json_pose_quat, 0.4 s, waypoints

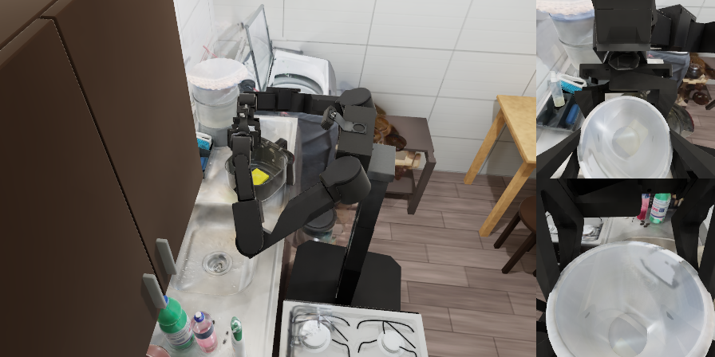R 512 9 453, -18 84 -52, 98 21 1, 62. L 509 19 500, 20 -86 -47, -98 -22 -1, 74. Base. Camera 154 1114 1470, 16 -67 -73, -97 -24 0
{"right": {"position": [0.512, 0.009, 0.453], "rotation": [0.382, -0.545, -0.679, -0.310], "gripper": 0.062}, "left": {"position": [0.509, 0.019, 0.500], "rotation": [0.316, 0.669, -0.538, 0.405], "gripper": 0.074}, "base": [0.000, 0.000, 0.000]}

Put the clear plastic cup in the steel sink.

{"right": {"position": [0.512, 0.010, 0.454], "rotation": [0.383, -0.543, -0.680, -0.310], "gripper": 0.028}, "left": {"position": [0.510, 0.019, 0.499], "rotation": [0.318, 0.670, -0.536, 0.404], "gripper": 0.033}}
